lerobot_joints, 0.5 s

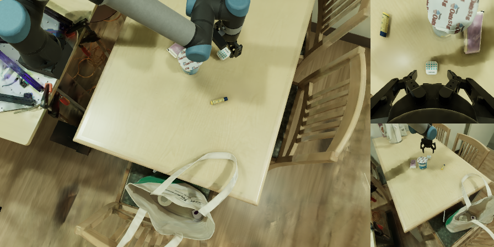R joints -170 -45 86 -131 -90 -224, 659 256 68, -1 0 -100, -82 58 0, 85. Camera 681 -322 1119, -7 21 -97, 95 31 0
{"j1.pos": -169.7, "j2.pos": -45.0, "j3.pos": 86.0, "j4.pos": -130.5, "j5.pos": -90.0, "j6.pos": -224.3, "grip.pos": 100}

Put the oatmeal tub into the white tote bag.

{"j1.pos": -165.9, "j2.pos": -38.3, "j3.pos": 72.7, "j4.pos": -106.3, "j5.pos": -100.7, "j6.pos": -216.5, "grip.pos": 100}
